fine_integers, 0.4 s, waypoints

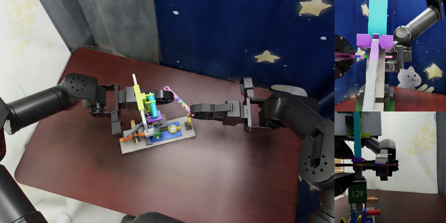R 456 9 195, -19 98 -2, -1 -2 -100, 22. L 485 96 194, 32 -95 1, -1 -2 -100, 5. Camera 148 14 969, 35 9 -93, 26 -97 0
45625,946,19476,-15817,-1466,1591,2202,48519,9552,19394,-3492,20330,-20674,483

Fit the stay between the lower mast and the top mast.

45265,2299,19676,-15777,-1533,1690,0,48569,9556,19450,-3469,20293,-20697,0
